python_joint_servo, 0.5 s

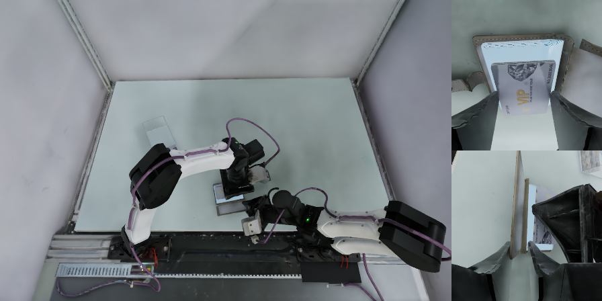R joints 62 63 7 28 -14 -58, 131 -42 51, 20 87 -46, 69 21 69, 16. L joints -56 116 84 -56 3 23, 201 17 31, -3 -7 -100, -98 -18 5, 54. Camera -173 0 944, 51 3 -86, 1 -100 -2
right.servo_j([1.079, 1.092, 0.119, 0.482, -0.240, -1.017])
right.gripper.move(0.016)
left.servo_j([-0.978, 2.031, 1.468, -0.981, 0.060, 0.410])
left.gripper.move(0.054)

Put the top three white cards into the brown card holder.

right.gripper.move(0.015)
left.servo_j([-0.977, 2.031, 1.464, -0.964, 0.063, 0.410])
left.gripper.move(0.069)
